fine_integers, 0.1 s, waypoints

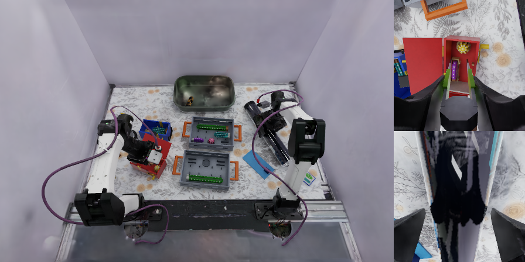R 389 -319 38, 22 10 -97, 37 -93 -1, 93. L 182 254 181, -1 -49 -87, -92 34 -18, 37. Camera -196 38 975, 54 1 -84, 0 -100 -1
38913,-31939,3765,-30124,-5765,-3635,9347,18186,25377,18054,15489,-23265,5972,3734

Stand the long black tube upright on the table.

38924,-31950,3827,-30112,-5681,-3566,5396,18179,25296,18064,15483,-23258,5986,3622
